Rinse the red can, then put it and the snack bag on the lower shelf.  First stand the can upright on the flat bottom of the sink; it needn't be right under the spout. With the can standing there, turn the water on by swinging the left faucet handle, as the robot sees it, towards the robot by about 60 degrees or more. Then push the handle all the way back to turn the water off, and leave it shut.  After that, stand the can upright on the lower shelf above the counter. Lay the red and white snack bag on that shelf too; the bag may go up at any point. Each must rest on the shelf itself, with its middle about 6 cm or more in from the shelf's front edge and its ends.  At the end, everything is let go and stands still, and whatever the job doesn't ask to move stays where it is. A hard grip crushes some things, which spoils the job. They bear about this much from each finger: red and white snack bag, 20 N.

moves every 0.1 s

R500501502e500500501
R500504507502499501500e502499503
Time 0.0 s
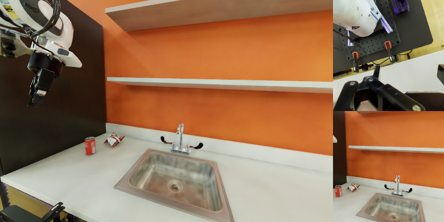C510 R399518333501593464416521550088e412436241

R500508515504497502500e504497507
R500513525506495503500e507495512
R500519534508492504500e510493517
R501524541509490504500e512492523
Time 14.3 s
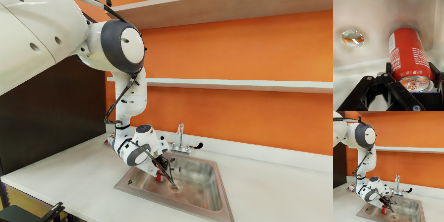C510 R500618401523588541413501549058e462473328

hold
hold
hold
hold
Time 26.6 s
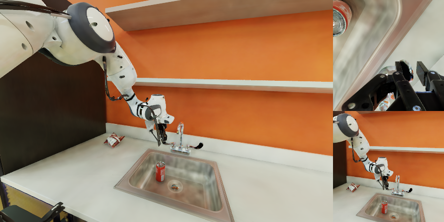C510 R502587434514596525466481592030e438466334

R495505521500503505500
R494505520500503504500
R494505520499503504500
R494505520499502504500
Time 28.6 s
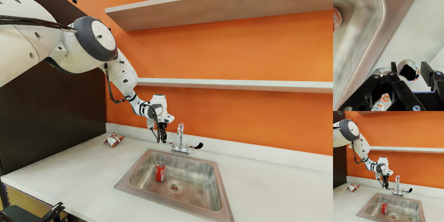C510 R502588439512597522472482594043e438471337

R469500501502494501513
R457491499503488500500
R448484494504482499500
R451483472505475495506
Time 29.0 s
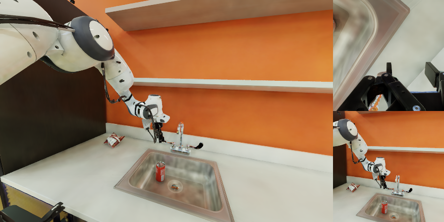C510 R494589442511596524465481592056e435470337

R460483450505470492506
R473489428505467489511
R482493414504466487507
R491500410503469486512
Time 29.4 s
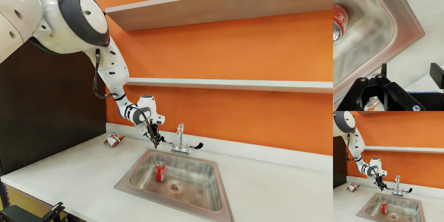C510 R487588428513593534436482575071e437459329

R497505410503472485507
R502510417502476485511
R507514423502478485506
R508513435501482486507
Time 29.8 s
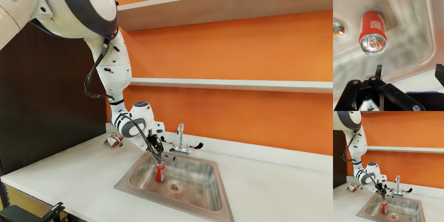C510 R491594407518590539420490560083e448454320

R506510446501484488500
R503507461501487490500
R499505471501489492500
R496502483501492494500
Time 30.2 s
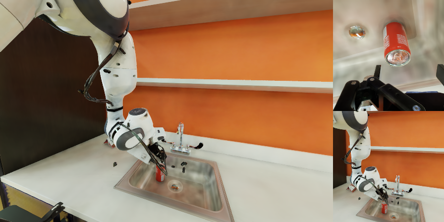C510 R494598395522588541415497553086e456455317

R494499491501494496500
R493496496500495497500
R493495497500495497500
R494495497500495497500
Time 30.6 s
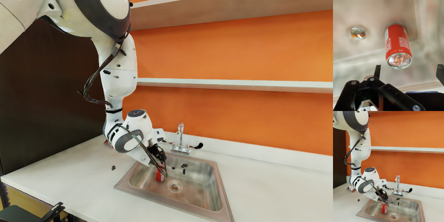C510 R494598394523588542414498552086e456455317

R495495497500495498500
R495495497500496498500
R497496497
R499496496
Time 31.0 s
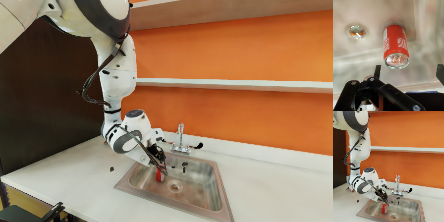C510 R493598394523588542413499549086e456455317

R500496497
R500496498
R501497499
hold
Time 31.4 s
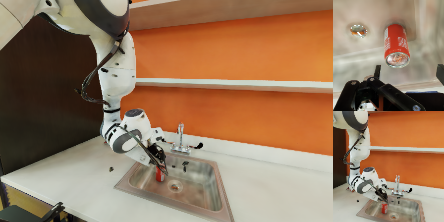C510 R493597393523587543412500548086e456454316

hold
hold
hold
hold
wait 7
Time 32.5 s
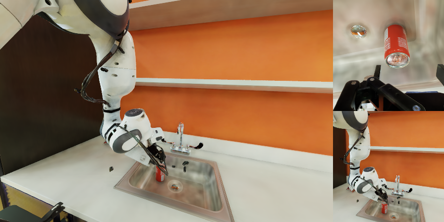C510 R493597393523587543412500548086e456454315

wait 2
R507513506501501500500
R514527511501502500500
R520540517502503500500
R523551522502503499500
R523552524502502498500
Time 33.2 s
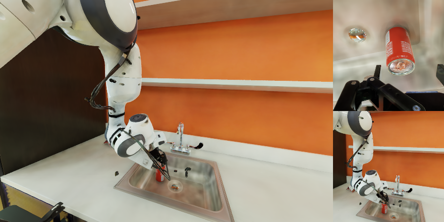C510 R496605395522588542413499549086e461461320

R521549524502502498500
R517540522502501497500
R514532520502501497500
R511521515502501496500
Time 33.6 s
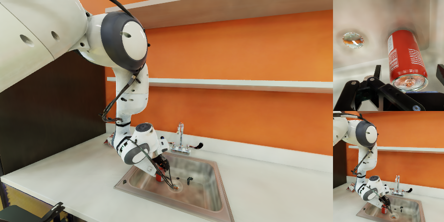C510 R499616400521588542413498550086e465471325

R508513511502500496500
R506507507502500496500
R505504504502500496500
R505503503502500496500
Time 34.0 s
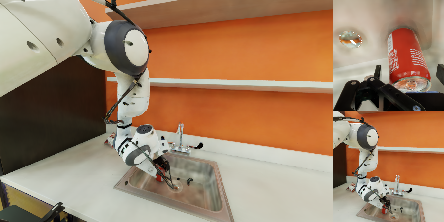C510 R500617402522588542413498550086e466473327

R504504502502500496500
R503504502
R501504501
R501502501
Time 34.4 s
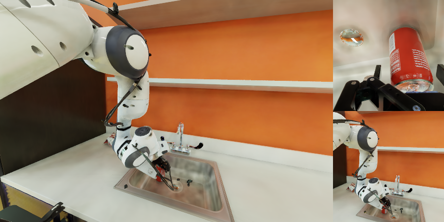C510 R501619402525587543413500549086e465475328

hold
hold
hold
hold
